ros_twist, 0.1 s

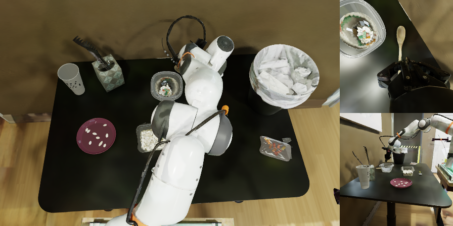R 791 -200 100, 31 16 -94, 82 -55 18, 13. Camera 33 -48 1137, 45 0 -89, 1 -100 0

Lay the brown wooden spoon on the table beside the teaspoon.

twist: {linear: {x: 0.000, y: 0.000, z: 0.000}, angular: {x: -0.01, y: -0.01, z: 0.06}}
gripper: {position: 0.013}
